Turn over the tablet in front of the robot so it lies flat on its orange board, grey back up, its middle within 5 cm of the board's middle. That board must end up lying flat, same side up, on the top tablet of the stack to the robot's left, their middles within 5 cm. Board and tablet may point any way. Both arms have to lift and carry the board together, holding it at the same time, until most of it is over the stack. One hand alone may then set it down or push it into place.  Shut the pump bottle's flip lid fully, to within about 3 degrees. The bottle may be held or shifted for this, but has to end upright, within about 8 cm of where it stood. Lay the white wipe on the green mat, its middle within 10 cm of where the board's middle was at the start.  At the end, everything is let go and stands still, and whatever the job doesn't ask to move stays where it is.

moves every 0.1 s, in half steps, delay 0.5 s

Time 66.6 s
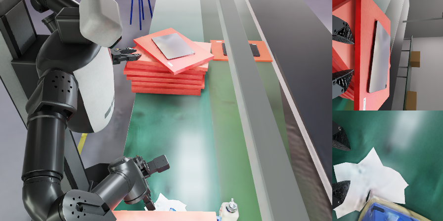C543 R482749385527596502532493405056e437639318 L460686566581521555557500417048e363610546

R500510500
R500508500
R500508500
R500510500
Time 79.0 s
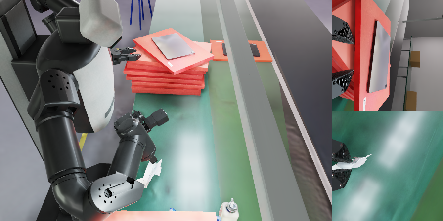C543 R485721420530594513548497412010e456645330 L460686566581521555556500417048e363610546

R521498544502494496490
R526500558504490496490
R527500568504488494491e542502549
R529506566502490494491
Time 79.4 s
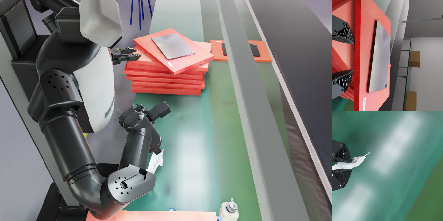C543 R488721431532593518553498415010e462648336 L460686566581521555556500417048e363610546

R527512566502490496491
R522512554502492496491
R522518550502494496491
R522528556502494498491
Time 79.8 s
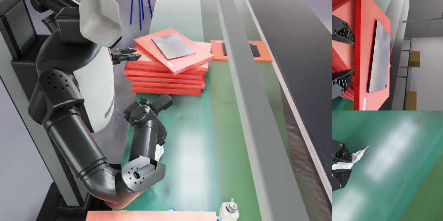C543 R492721442533592522558499419010e469650345 L460686566581521555556500417048e363610546

R515524541
R513530539500496498491
R516540547
R510532533500498500491
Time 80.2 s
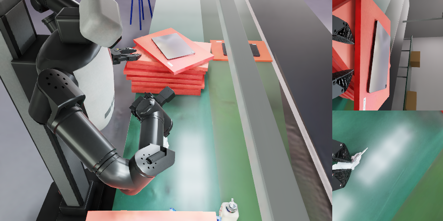C543 R496723455534590527563499422010e475652355 L460686566581521555556500417048e363610546

R512534531500496500491
R519542544
R512532533
R510534533500498498491
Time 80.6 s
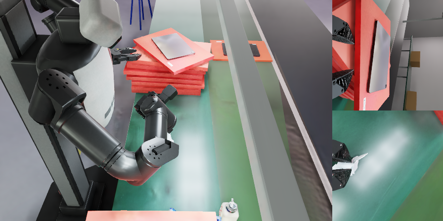C543 R500730466534589529566500425010e478655365 L460686566581521555556500417048e363610546

R517540543e494524546
R510532533500498500491
R510534533500496500491
R515550537
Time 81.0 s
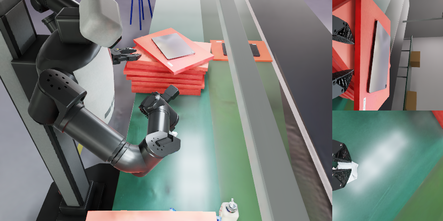C543 R502735473533589530567500426010e479657372 L460686566581521555556500417048e363610546

R506546521
R503538510496498502514
R510524523
R509514515500500498520e491512517
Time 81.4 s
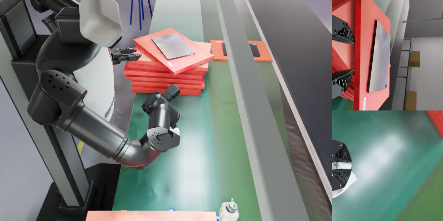C543 R505739483535587534569501428010e478660380 L460686566581521555556500417048e363610546

R504502502500500500514e490512503
R502492496500500502527
R509484493500502500522
R516456477500502498516
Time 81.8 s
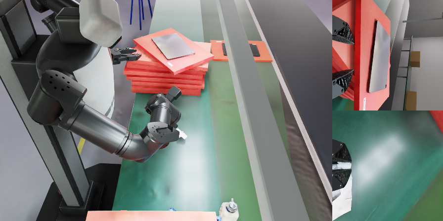C543 R506747488533588533570500429017e478661387 L460686566581521555556500417048e363610546

R523428464500500498506
R531412460
R531410462
R529412460
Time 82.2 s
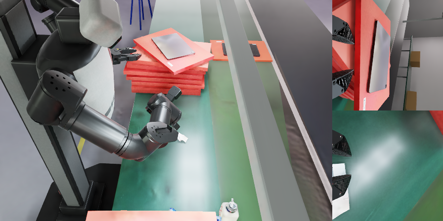C543 R506747488533588533570500429044e477662387 L460686566581521555556500417048e363610546

R531412460e511470461
R522446478e504486480
R512478495
hold
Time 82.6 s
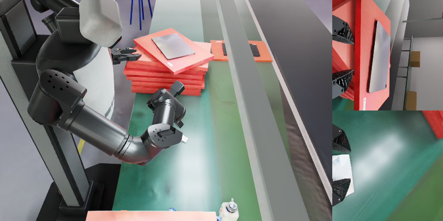C543 R509732481533589533570500429049e480657380 L460686566581521555556500417048e363610546

hold
hold
hold
hold
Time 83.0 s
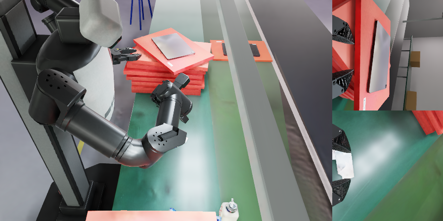C543 R513721476534588533570500429049e482653374 L460686566581521555556500417048e363610546

hold
hold
hold
hold
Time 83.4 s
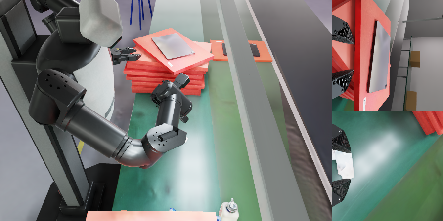C543 R513721476534588533570500429049e482653374 L460686566581521555556500417048e363610546

hold
hold
hold
hold
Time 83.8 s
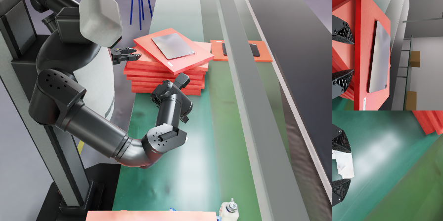C543 R513721475534588533570500429049e482653374 L460686566581521555556500417048e363610546

done
